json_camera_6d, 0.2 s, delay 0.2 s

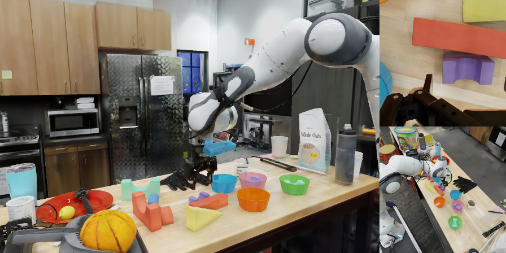R 44 222 949, 2 99 15, -72 12 -68, 88. Camera 440, -2 -99 -15
{"arm": {"position": [0.044, 0.222, 0.949], "rotation": [0.691, 0.093, -0.717, -0.723, 0.121, -0.681], "gripper": 0.088}}

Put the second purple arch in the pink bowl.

{"arm": {"position": [0.034, 0.228, 0.951], "rotation": [0.658, 0.099, -0.747, -0.753, 0.117, -0.647], "gripper": 0.088}}
